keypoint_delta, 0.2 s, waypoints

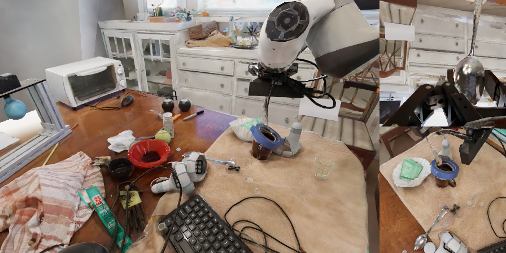R 262 227 675, 27 55 79, -95 3 31, 43. Camera 513, -2 53 85, 100 3 0

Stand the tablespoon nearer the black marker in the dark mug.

R521496493468500511544497488
